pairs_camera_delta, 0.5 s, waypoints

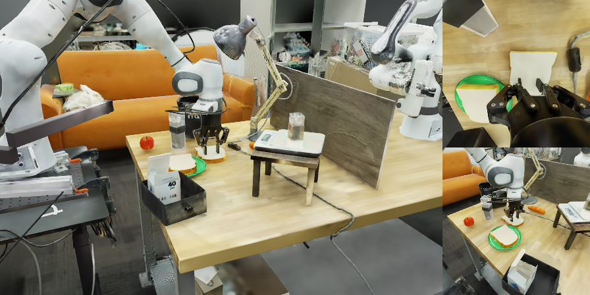R -38 16 1431, 0 93 38, 96 -11 27, 44. Camera 576, 0 -93 -38

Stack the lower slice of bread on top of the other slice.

position x=+5 y=-4 z=+17 rotation rx=-0.5 ry=-0.4 rz=-0.1 grip=-1
